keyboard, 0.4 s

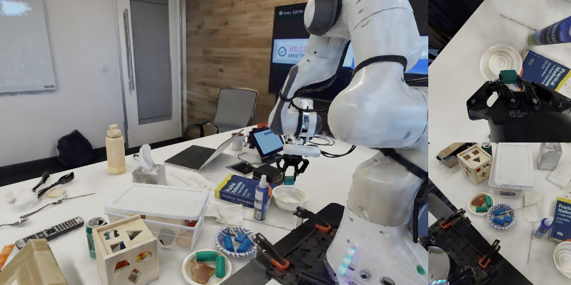R 336 503 1004, -3 100 0, -100 -3 9, 42. Camera 632, 1 33 94, 100 -3 0

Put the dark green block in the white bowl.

> d1 f45 w2 x39
